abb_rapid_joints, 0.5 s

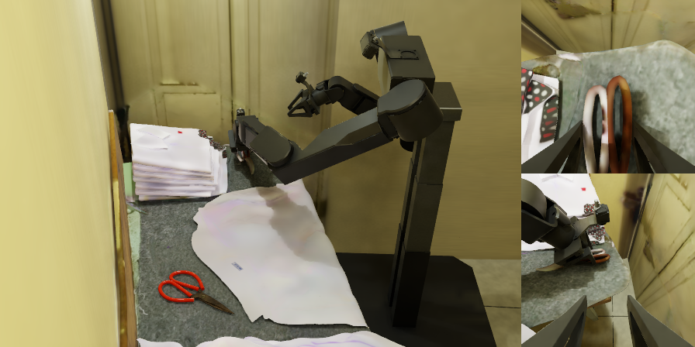R joints 19 9 -7 -140 -10 -3 63, 411 -250 157, 85 -2 -53, -2 -100 0, 40. L joints 56 8 -79 53 50 -16 -53, 571 -206 22, 12 -46 -88, -97 -23 -2, 46. Torso joints 80. Base. Camera 426 1639 1251, 4 -81 -58, -100 -5 0
T_ROB_R: MoveAbsJ [18.9,8.7,-7.2,-140.1,-10.3,-3.3,63.3], vmax, fine, tool0;
T_ROB_R: g_MoveTo 40.2;
T_ROB_L: MoveAbsJ [55.9,7.9,-78.8,53.0,50.3,-16.4,-52.9], vmax, fine, tool0;
T_ROB_L: g_MoveTo 45.9;
Set_torso [80.0];
Set_base [0.0,0.0,0.0];

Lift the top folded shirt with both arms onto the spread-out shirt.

T_ROB_L: MoveAbsJ [55.3,8.7,-79.2,52.7,50.2,-16.7,-52.7], vmax, fine, tool0;
T_ROB_L: g_MoveTo 71.8;
